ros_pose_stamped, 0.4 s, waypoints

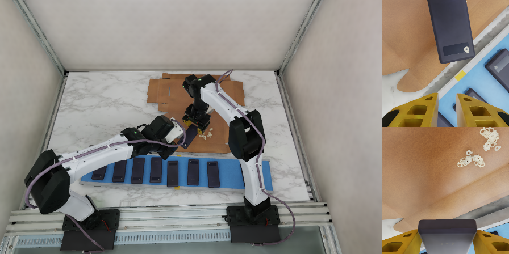R 343 -88 99, -14 12 -98, -59 -81 -1, 45. L 251 6 126, 36 -40 -84, -75 -66 -1, 15. Camera -157 -26 977, 50 -5 -87, -3 -100 4
right_pose: {position: {x: 0.3434, y: -0.0881, z: 0.0991}, orientation: {x: -0.947, y: 0.308, z: 0.087, w: 0.035}}
right_gripper: {position: 0.0451}
left_pose: {position: {x: 0.2513, y: 0.0062, z: 0.1261}, orientation: {x: 0.875, y: -0.396, z: 0.256, w: 0.112}}
left_gripper: {position: 0.0150}

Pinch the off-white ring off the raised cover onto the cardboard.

right_pose: {position: {x: 0.3456, y: -0.0738, z: 0.1075}, orientation: {x: -0.923, y: 0.369, z: 0.101, w: 0.032}}
right_gripper: {position: 0.0000}
left_pose: {position: {x: 0.2678, y: -0.0178, z: 0.1253}, orientation: {x: 0.871, y: -0.378, z: 0.289, w: 0.123}}
left_gripper: {position: 0.0141}
